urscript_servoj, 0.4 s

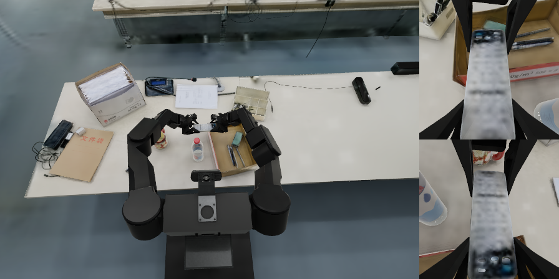R joints -55 12 43 -39 -1 71 1, 556 -40 141, 7 76 -65, 99 0 11, 48. L joints 68 -15 -96 33 41 -58 14, 555 43 133, 3 -79 -61, -100 -3 -1, 48. Camera -131 0 1275, 47 -2 -88, -4 -100 0
servoj([-0.9590, 0.2176, 0.7479, -0.6862, -0.0118, 1.2336, 0.0172]) # right
rq_move(133) # right
servoj([1.1852, -0.2583, -1.6690, 0.5691, 0.7111, -1.0151, 0.2377]) # left
rq_move(134) # left

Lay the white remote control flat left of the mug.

servoj([-0.9590, 0.2176, 0.7479, -0.6849, -0.0118, 1.2353, 0.0186]) # right
rq_move(64) # right
servoj([1.1877, -0.2507, -1.6734, 0.5632, 0.7042, -1.0207, 0.2459]) # left
rq_move(248) # left
